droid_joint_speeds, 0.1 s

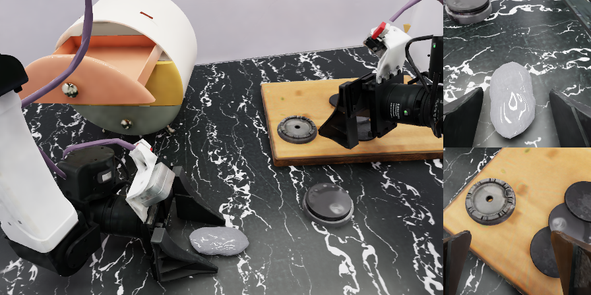R joints -2 90 28 36 -31 -10, 379 -232 78, 79 49 -37, 51 -86 -3, 89. L joints -28 123 27 74 74 18, 202 19 18, -21 -97 -9, -98 21 3, 74. Camera -49 4 433, 73 -3 -68, -10 -99 -6

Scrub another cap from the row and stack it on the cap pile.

[0.17, 0.68, 0.88, -0.29, 1.21, 0.39, 0.00, -0.01, 0.00, -0.01, 0.02, -0.01, -0.01, 0.16]
